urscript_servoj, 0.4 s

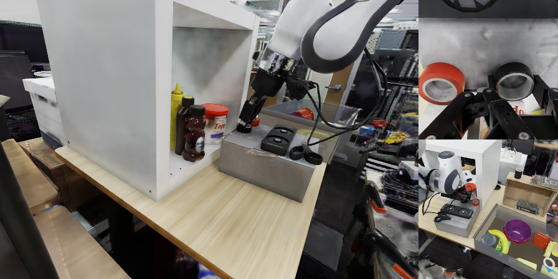R joints -18 0 22 -149 0 166 2, 515 42 115, 29 2 -96, -7 100 0, 46. Camera 310 588 313, 46 -79 -40, -84 -54 10
servoj([-0.3081, 0.0007, 0.3871, -2.5953, -0.0039, 2.8915, 0.0361])
rq_move(121)

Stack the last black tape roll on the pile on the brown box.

servoj([-0.3012, -0.0803, 0.3910, -2.6122, 0.0810, 2.8316, -0.0248])
rq_move(237)
